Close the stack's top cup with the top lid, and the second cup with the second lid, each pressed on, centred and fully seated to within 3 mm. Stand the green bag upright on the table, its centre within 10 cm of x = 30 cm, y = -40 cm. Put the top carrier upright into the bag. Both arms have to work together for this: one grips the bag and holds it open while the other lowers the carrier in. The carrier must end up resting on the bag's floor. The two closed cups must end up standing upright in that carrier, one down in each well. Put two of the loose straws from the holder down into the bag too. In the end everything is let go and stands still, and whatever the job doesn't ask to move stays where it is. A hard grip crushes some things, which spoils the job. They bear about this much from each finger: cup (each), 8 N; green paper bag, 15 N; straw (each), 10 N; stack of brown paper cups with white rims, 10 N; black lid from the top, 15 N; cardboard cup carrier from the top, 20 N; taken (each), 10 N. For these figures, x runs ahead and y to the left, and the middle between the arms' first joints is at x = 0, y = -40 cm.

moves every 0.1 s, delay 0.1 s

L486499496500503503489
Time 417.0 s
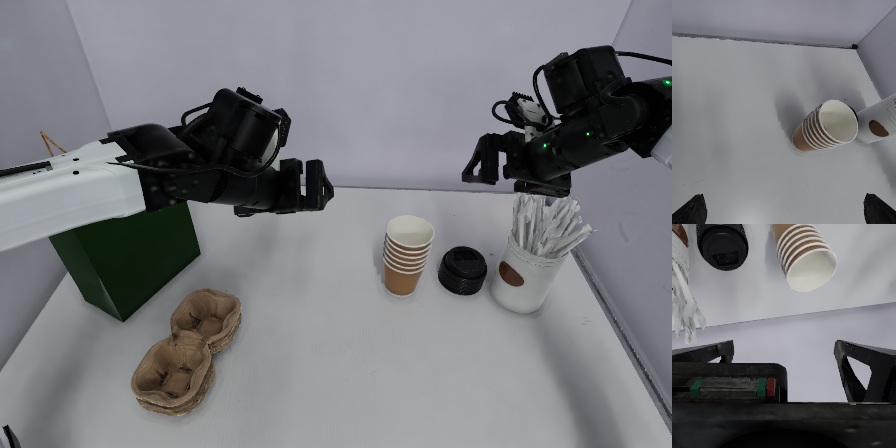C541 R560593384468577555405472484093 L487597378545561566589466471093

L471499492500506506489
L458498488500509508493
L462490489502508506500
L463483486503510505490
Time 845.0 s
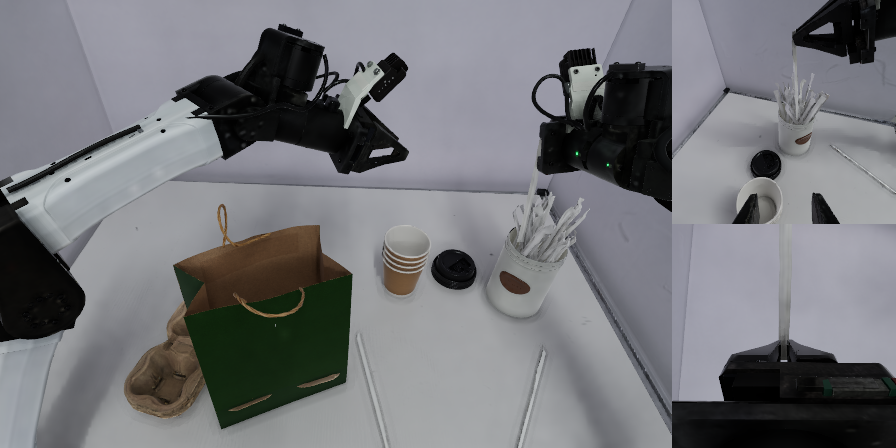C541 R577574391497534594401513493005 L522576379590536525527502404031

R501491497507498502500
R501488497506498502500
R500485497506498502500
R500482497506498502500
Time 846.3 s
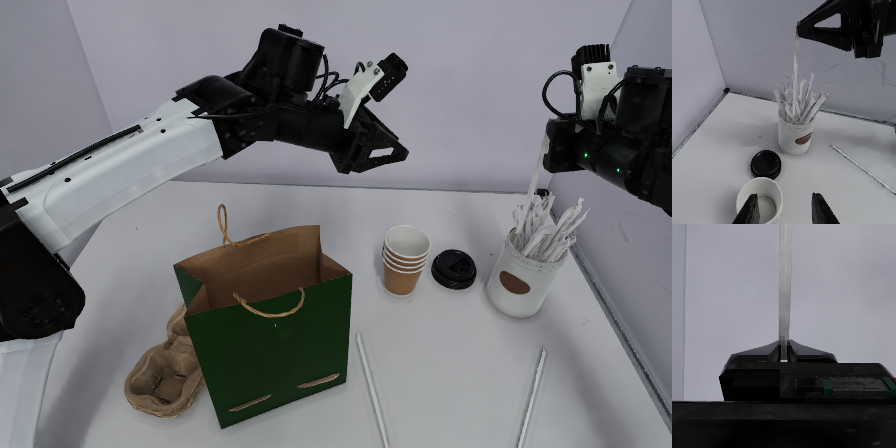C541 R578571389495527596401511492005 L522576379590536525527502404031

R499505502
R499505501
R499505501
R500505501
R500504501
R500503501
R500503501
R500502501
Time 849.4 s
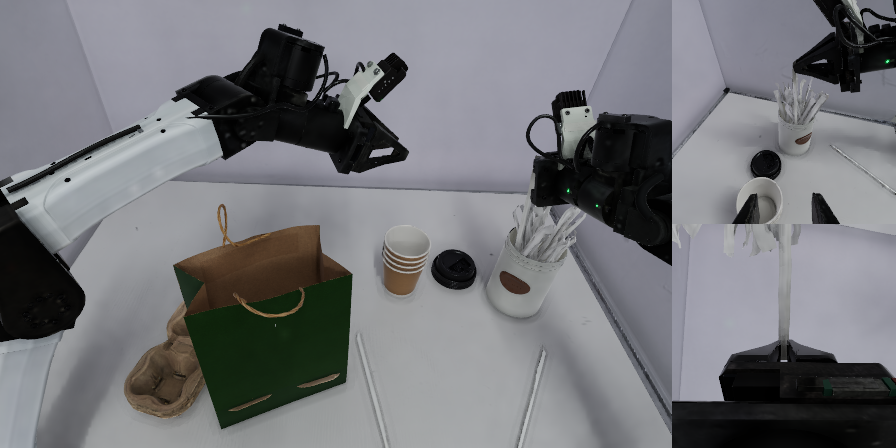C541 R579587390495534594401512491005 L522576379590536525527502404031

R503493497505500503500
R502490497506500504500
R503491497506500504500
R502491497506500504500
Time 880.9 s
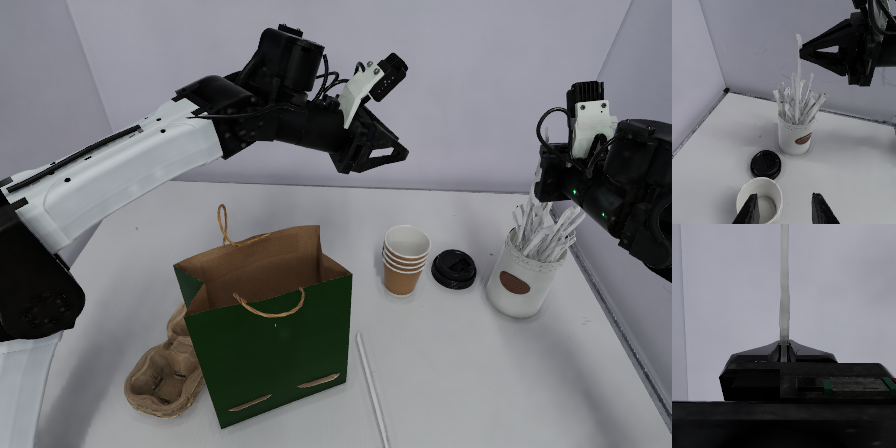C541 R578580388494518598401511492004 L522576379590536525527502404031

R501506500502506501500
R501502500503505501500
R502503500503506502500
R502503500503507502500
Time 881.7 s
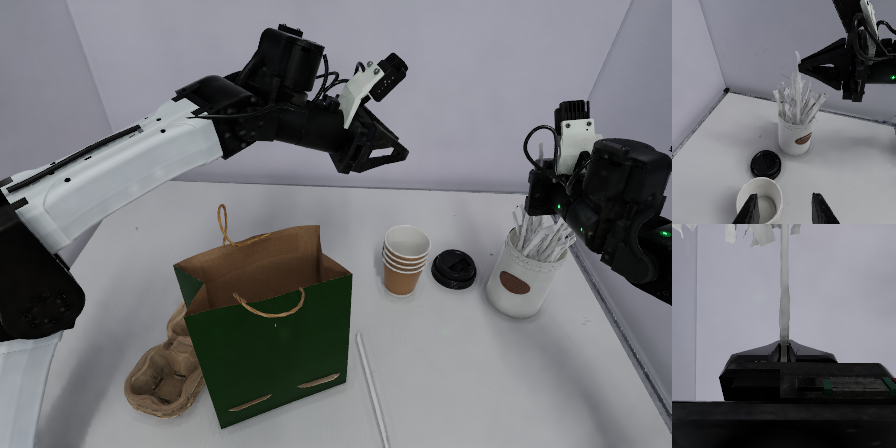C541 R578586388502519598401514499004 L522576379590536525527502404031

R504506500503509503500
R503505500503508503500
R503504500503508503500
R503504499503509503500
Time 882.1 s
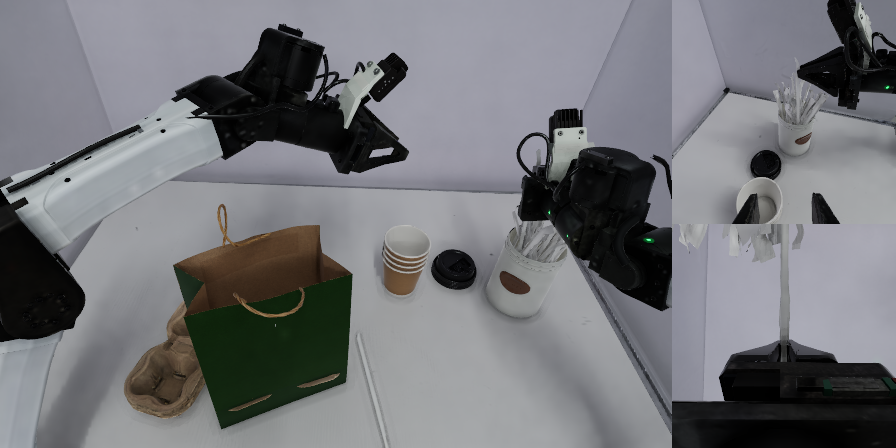C541 R578589388508518598401514505004 L522576379590536525527502404031

R503505499503509503500
R504506499503509503500
R505506499502509503500
R505506499502510503500
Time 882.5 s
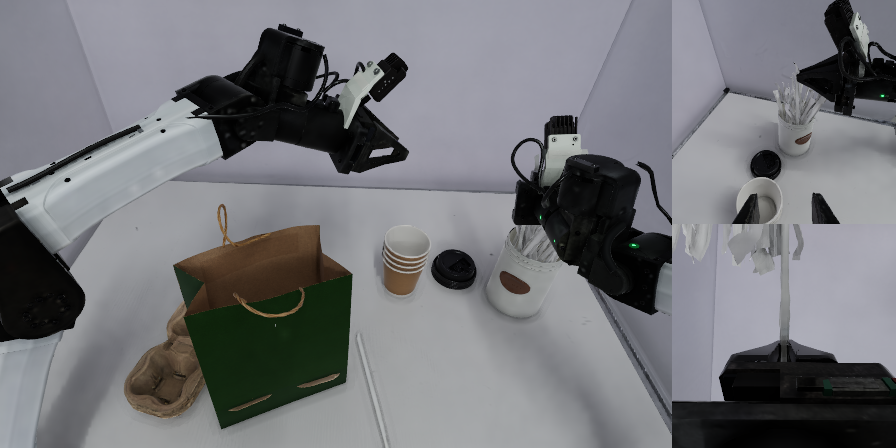C541 R579591388513518597402514511004 L522576379590536525527502404031

R504506499503510503500
R503507499503510503500
R504506499503509503500
R504505498503509503500
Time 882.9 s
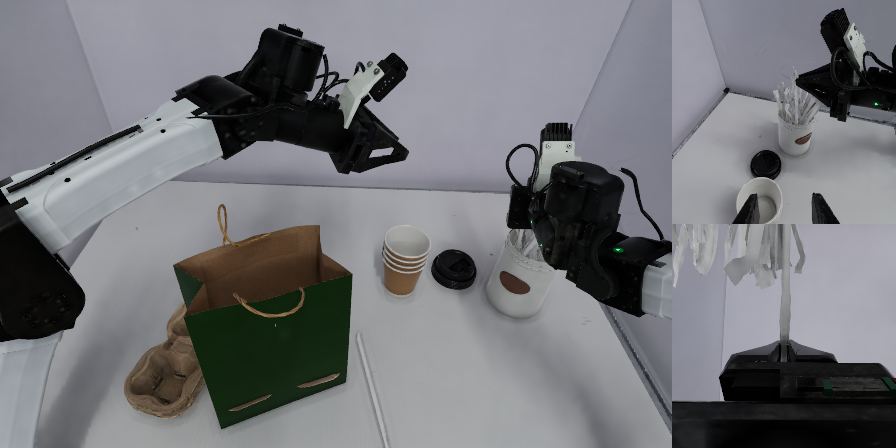C541 R579594389520518596403514517004 L522576379590536525527502404031

R505505498503509503500
R504506498502509503500
R504508498502509503500
R504508498502509503500
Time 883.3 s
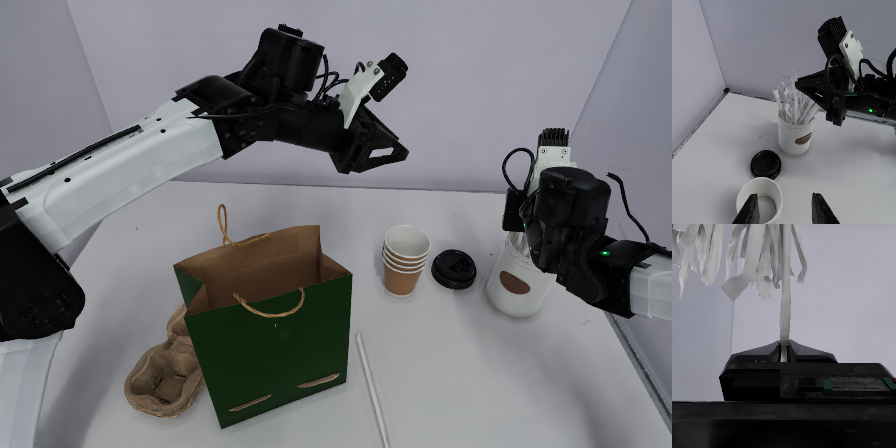C541 R580596389525517595404514523004 L522576379590536525527502404031

R504508497502509503500
R504508497502509503500
R504508497502509502500
R503507497502508502500
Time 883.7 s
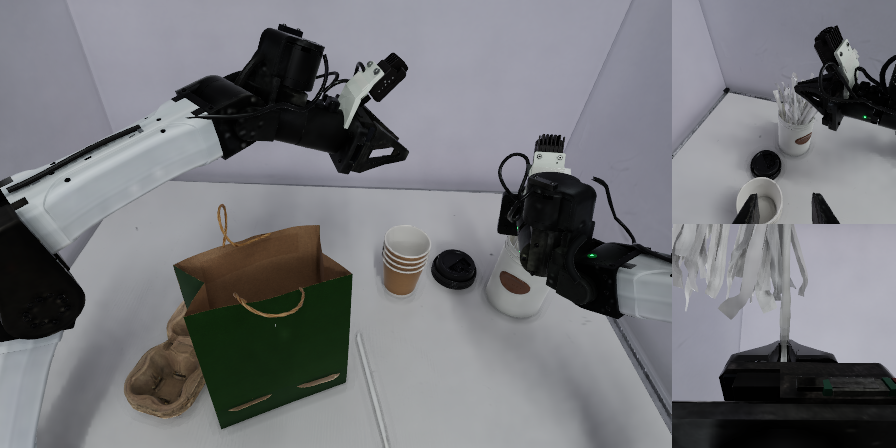C541 R580599389531517594405514529004 L522576379590536525527502404031

R503508497502508502500
R503508496502507502500
R503509496503506502500
R503509496503506502500
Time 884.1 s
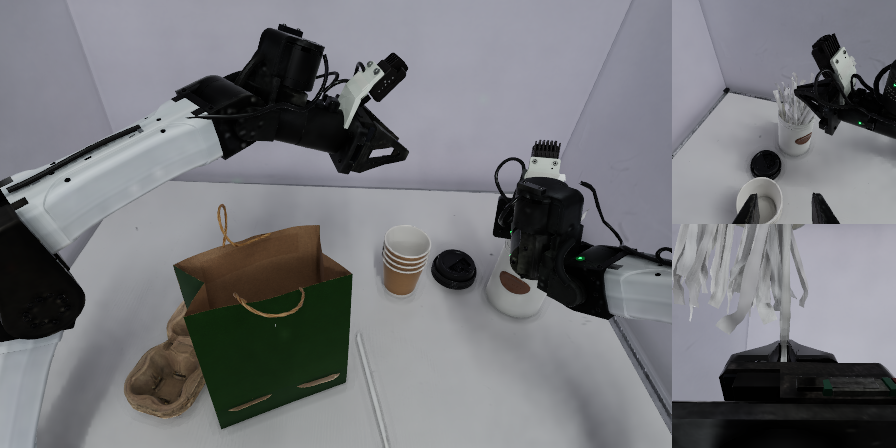C541 R580602389535517592407514533004 L522576379590536525527502404031

R503509497503506502500
R502508497502506502500
R502507497502505502500
R502507496502505502500
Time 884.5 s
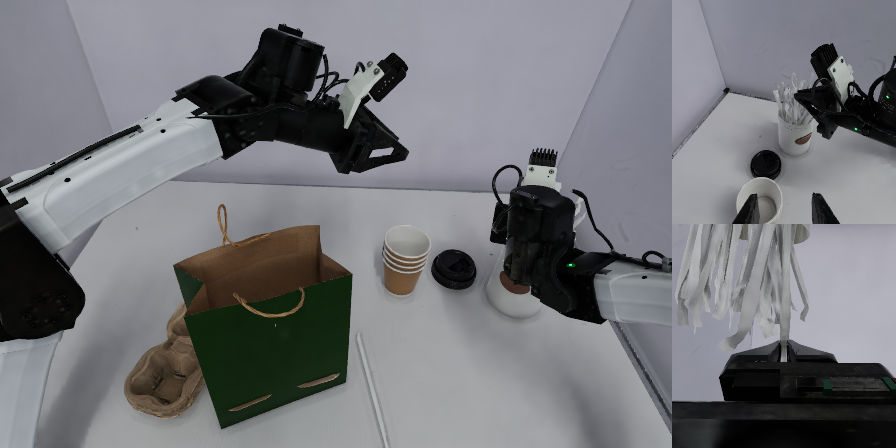C541 R581605389538517591408514536004 L522576379590536525527502404031

R503509496502505502500
R502509496502505502500
R502510496502504502500
R502510496502504502500
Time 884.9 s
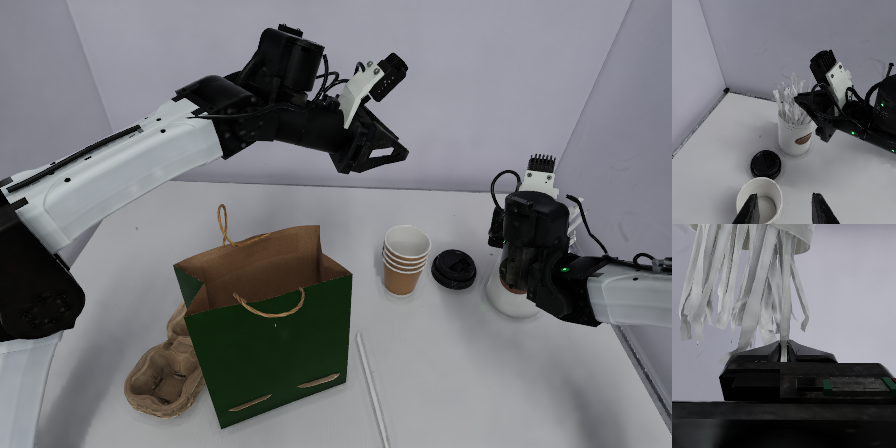C541 R581607389540517590409514538004 L522576379590536525527502404031

R502510496502504502500
R502507496502504502500
R501504496502504502500
R501501496503503502500
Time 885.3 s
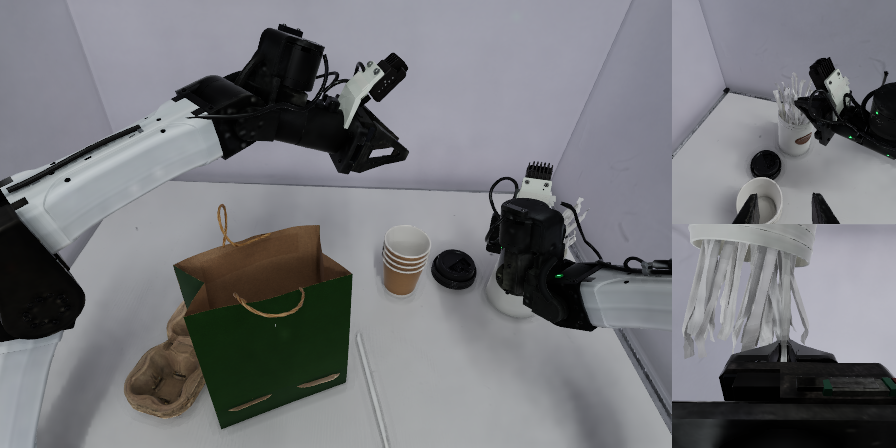C541 R582610388541517589409514540004 L522576379590536525527502404031

R501500496502503501500
R501501497502502501500
R500501497
R500501497
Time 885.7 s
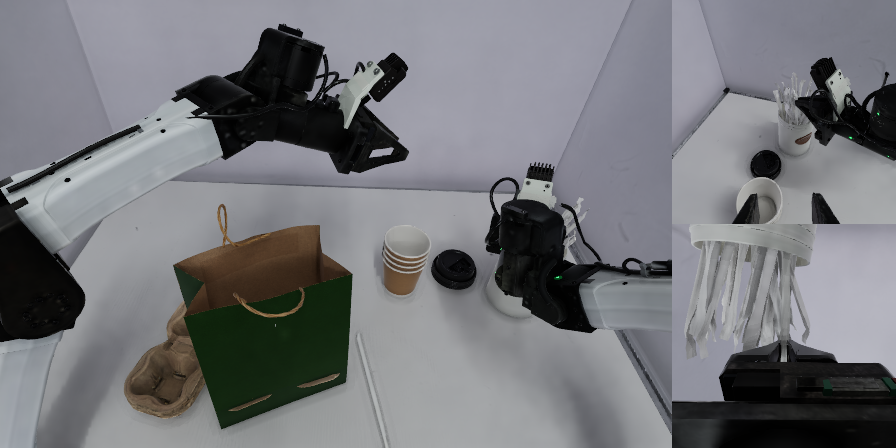C541 R582610388542516589409512541004 L522576379590536525527502404031

R500501498
hold
hold
hold
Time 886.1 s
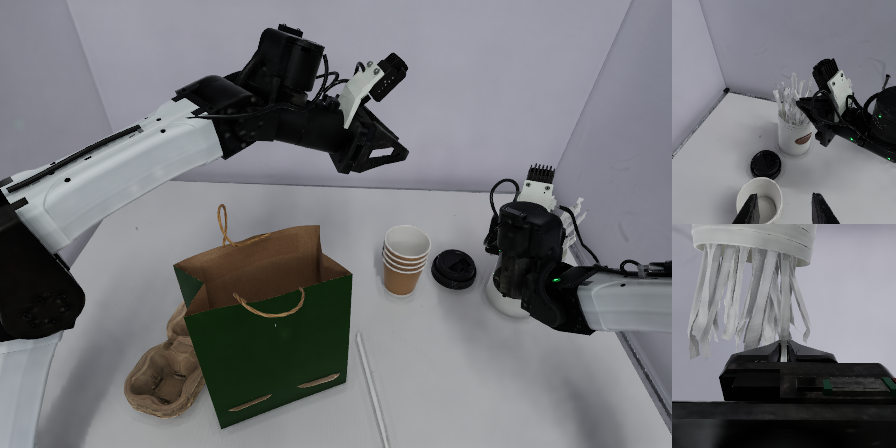C541 R582610388543515589410511542004 L522576379590536525527502404031

hold
R500501500500500500513
R500500500500500500513
R500500500500500500509
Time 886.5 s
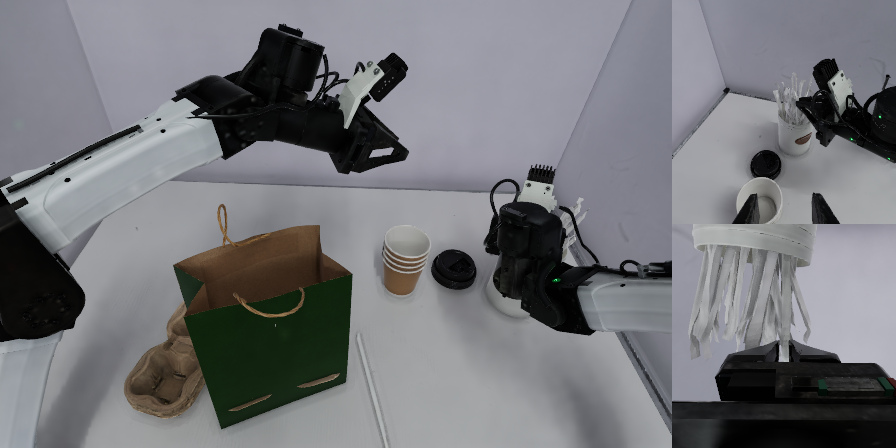C541 R582610387543515589410511542012 L522576379590536525527502404031

hold
hold
hold
hold
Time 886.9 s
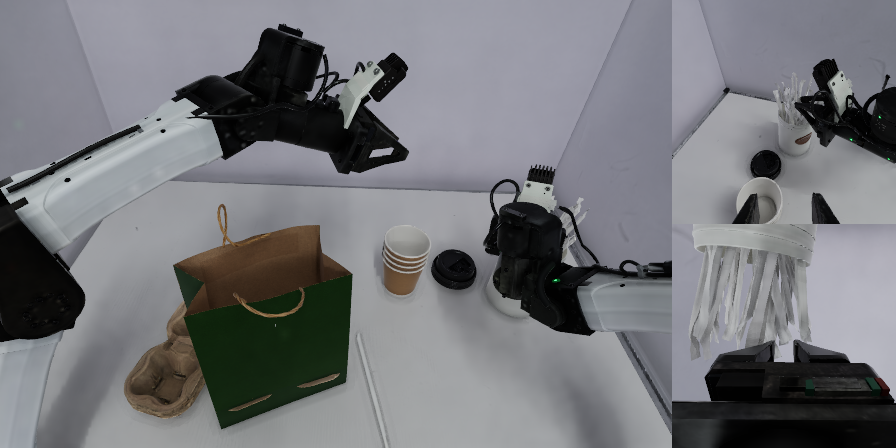C541 R582610387543515589410511542017 L522576379590536525527502404031

hold
R493496487
R486492474
R488493475
R488491469497499500500
R490492467494498501500
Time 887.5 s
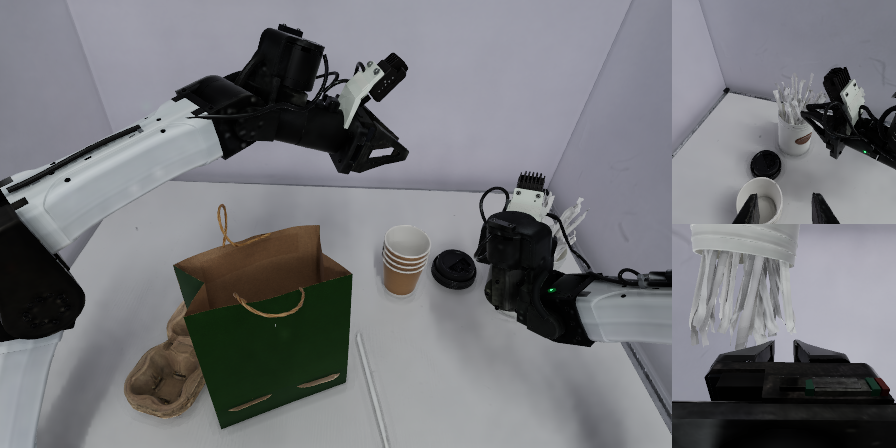C541 R576610382540515590409511539017 L522576379590536525527502404031

R491496470493498500500
R485500472489492500500
R485504476486490500500
R481506479482487501500
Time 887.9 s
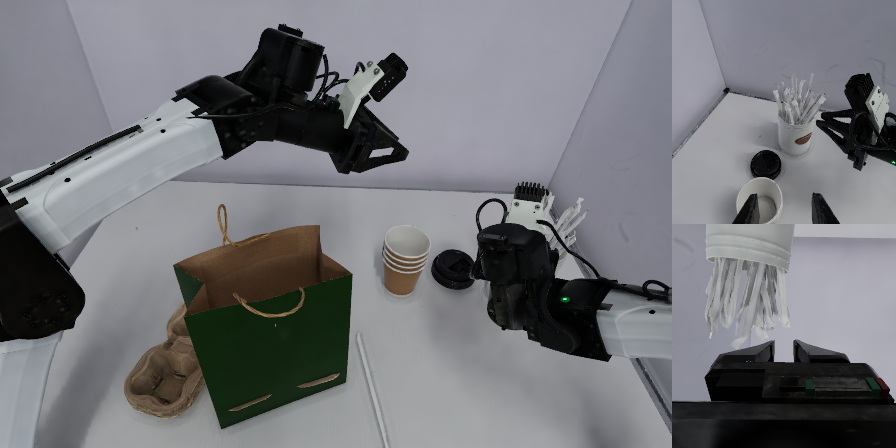C541 R572611374536521591407514534017 L522576379590536525527502404031

R476507480480484504500
R476509482477483505500
R476513481475483506500
R475513479474484506500
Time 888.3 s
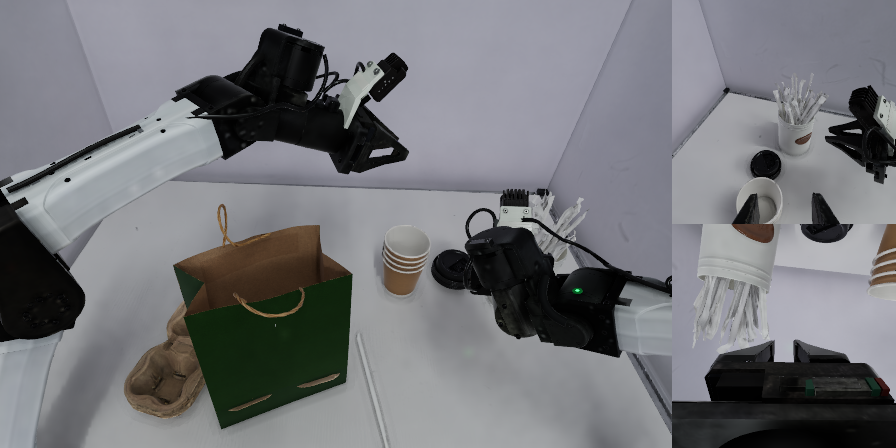C541 R566614369524537590403517518017 L522576379590536525527502404031

R474513478473485507500
R474513477472486507500
R475516477471487506500
R476519476469489505500
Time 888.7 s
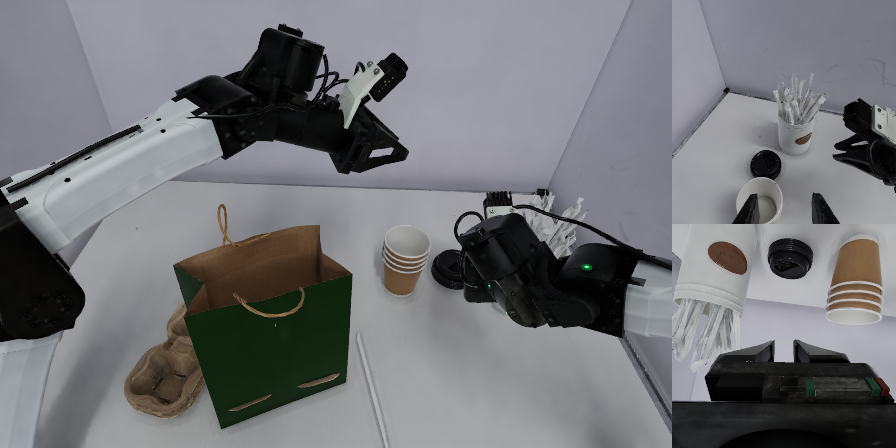C541 R558617364509558581401513502017 L522576379590536525527502404031

R476520475469490505500
R476518475468493505500
R477517475468496505500
R478517475468498505500
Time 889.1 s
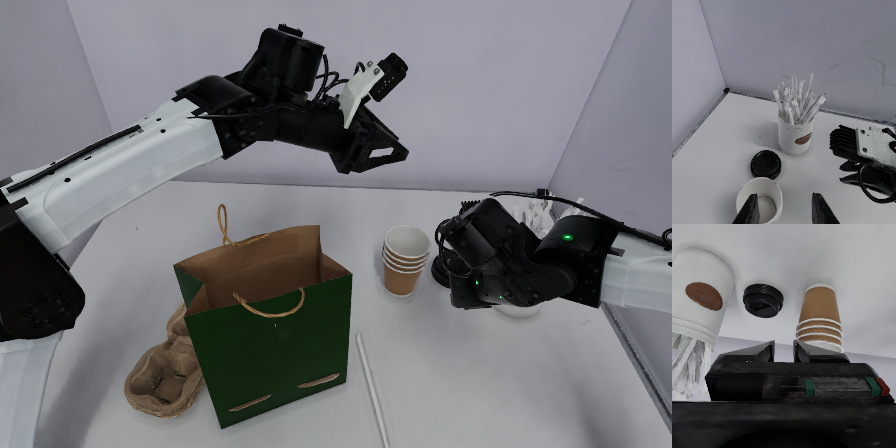C541 R551623360501577563401508491017 L522576379590536525527502404031

R479518475468499505500
R479519476467499505500
R478519477467499505500
R475521481468498506500
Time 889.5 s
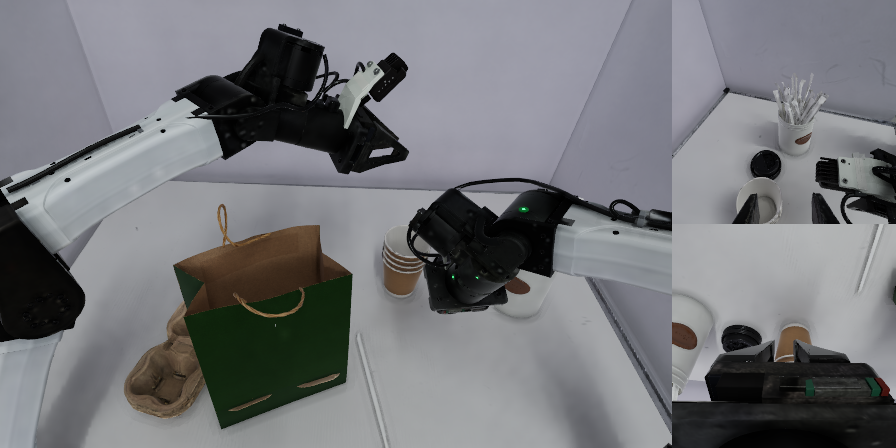C541 R543629355497592540401502488017 L522576379590536525527502404031

R476523483468498506500
R474525488469497507500
R471526491471496507500
R476520493476496507500
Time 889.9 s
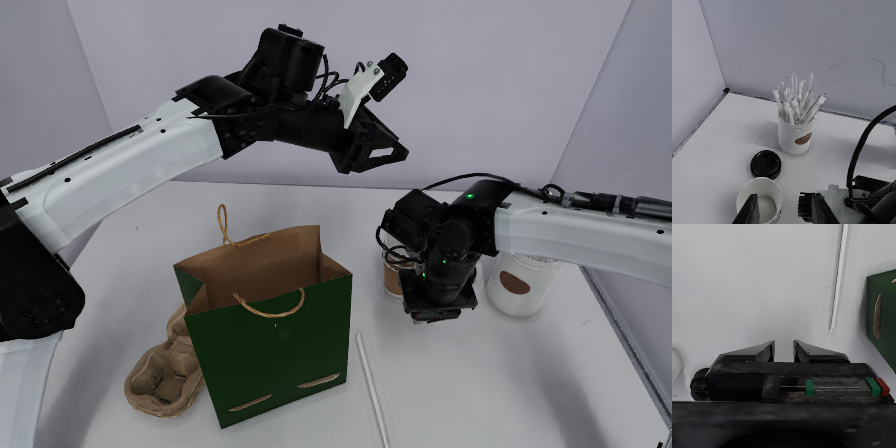C541 R534639352494599514401495487017 L522576379590536525527502404031

R476520496478495507500
R475519498479494508500
R474518502480493508500
R476521503482493507500
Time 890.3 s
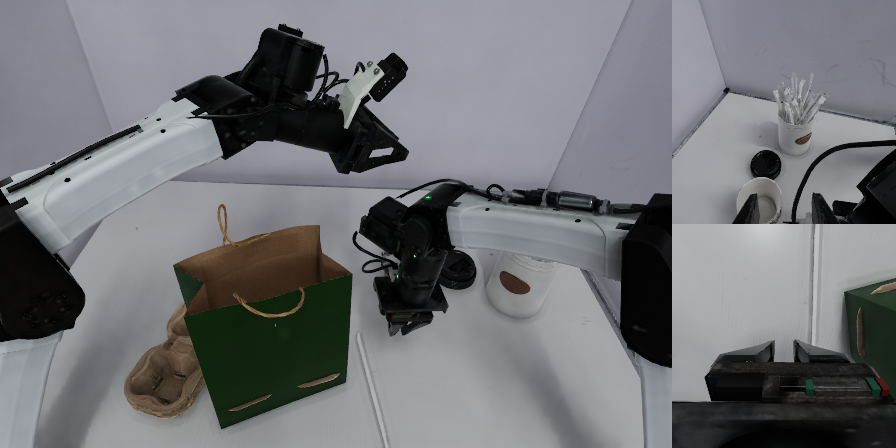C541 R526649353489599496402488485017 L522576379590536525527502404031

R481519501484494506500
R484514501486495505500
R488508500488497505500
R491505501491498504500
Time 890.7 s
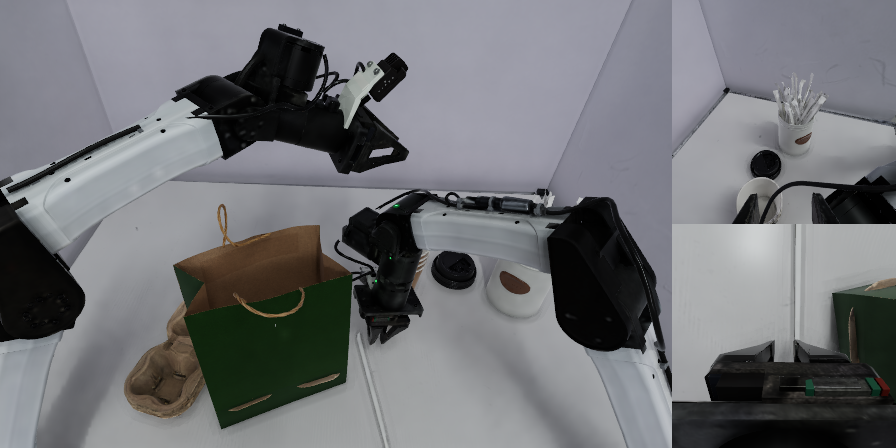C541 R519658355486598483403483482017 L522576379590536525527502404031

R496503501493499504500
R497501501494499503500
R497500503495499503500
R496500504496499503500
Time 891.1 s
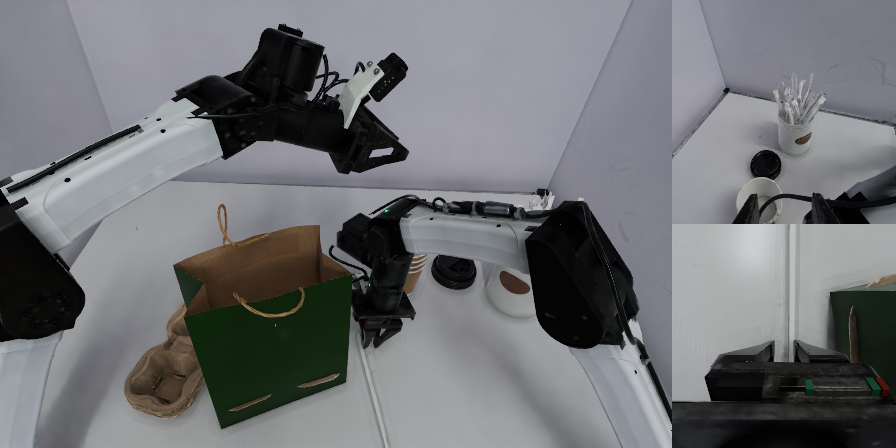C541 R517662356486597480403482481017 L522576379590536525527502404031

R497500504496500503500
R497500504496500503500
R497498504496500504500
R497496504497500504500
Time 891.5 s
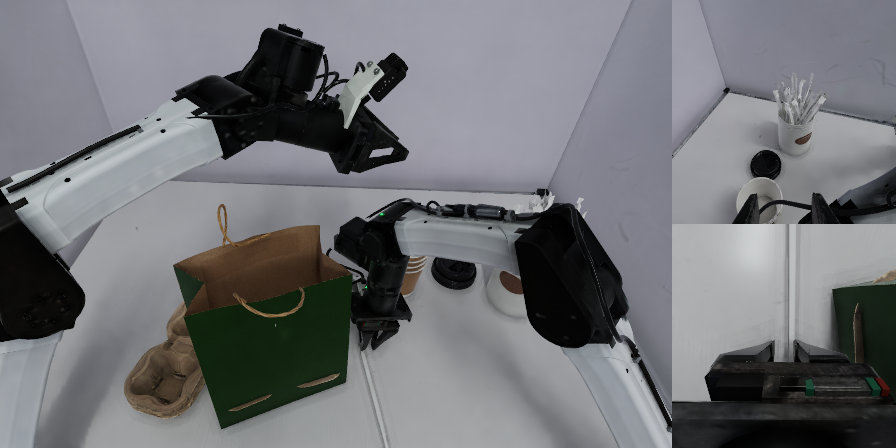C541 R516664356487597479403483481017 L522576379590536525527502404031

R498494503497500504500
R498492503497500504500
R499492502497500503500
R499492502497500503500
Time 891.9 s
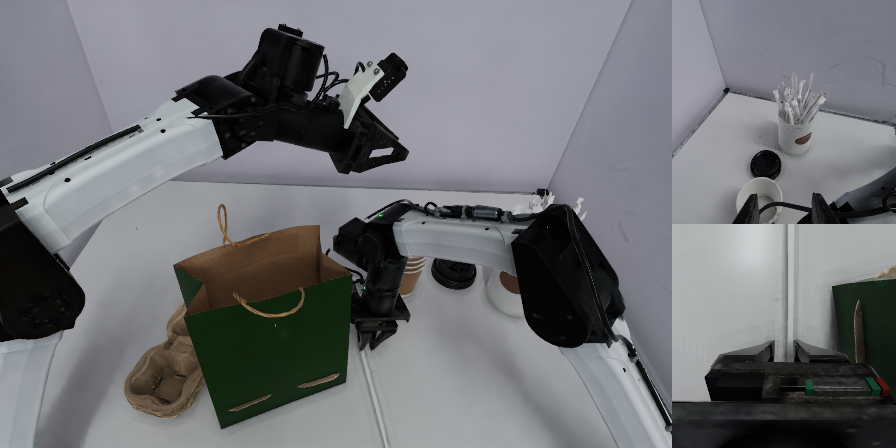C541 R515665357486597479403482481017 L522576379590536525527502404031

R500493501497500503500
R502496499496499501500
R503499496497499500500
R502500496
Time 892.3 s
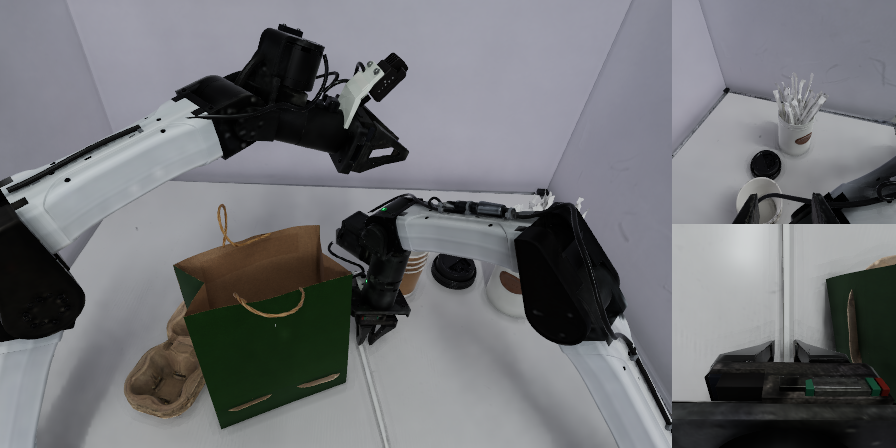C541 R515663358483596478404478482017 L522576379590536525527502404031

R501500496
R501500497
R501500498
hold
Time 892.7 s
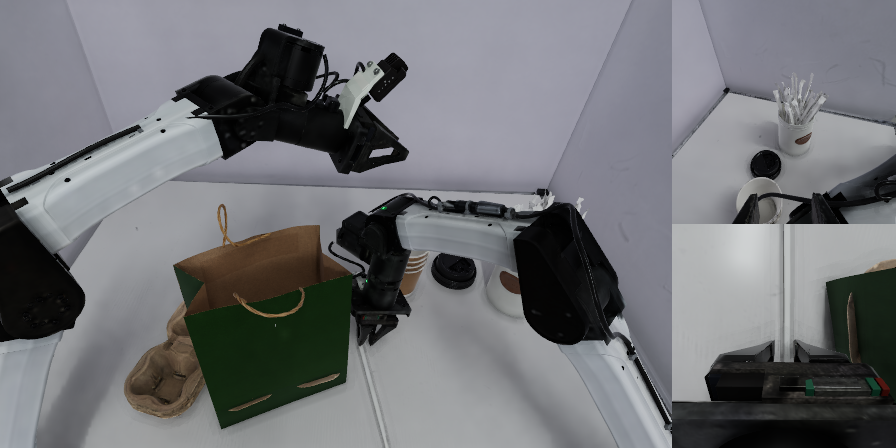C541 R515663358483596476404478482017 L522576379590536525527502404031

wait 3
R500503499
R499506499
R498508499
R497509501
R497510502
